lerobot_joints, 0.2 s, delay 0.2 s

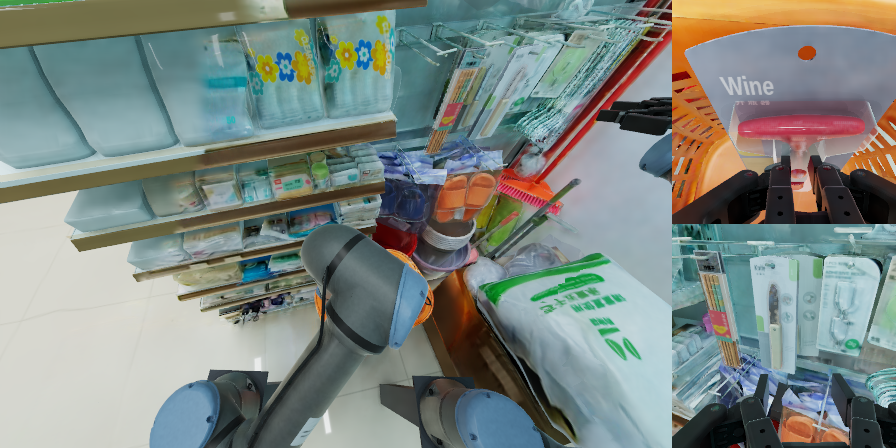R joints -126 -99 -92 -37 153 -46, 550 -557 1335, 77 54 -34, 57 -82 0, 53. L joints -130 -149 -116 26 80 15, 355 -246 661, 27 -44 -86, -85 -53 1, 16. Camera 70 7 1602, 56 2 -83, 3 -100 -1
{"right_j1.pos": -126.3, "right_j2.pos": -99.2, "right_j3.pos": -92.0, "right_j4.pos": -37.4, "right_j5.pos": 152.8, "right_j6.pos": -45.9, "right_grip.pos": 61, "left_j1.pos": -129.5, "left_j2.pos": -149.4, "left_j3.pos": -116.4, "left_j4.pos": 25.6, "left_j5.pos": 80.1, "left_j6.pos": 14.6, "left_grip.pos": 18}

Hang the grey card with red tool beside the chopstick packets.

{"right_j1.pos": -126.3, "right_j2.pos": -99.2, "right_j3.pos": -92.0, "right_j4.pos": -37.4, "right_j5.pos": 152.8, "right_j6.pos": -45.9, "right_grip.pos": 62, "left_j1.pos": -125.8, "left_j2.pos": -133.7, "left_j3.pos": -117.7, "left_j4.pos": 9.1, "left_j5.pos": 77.3, "left_j6.pos": 20.0, "left_grip.pos": 0}
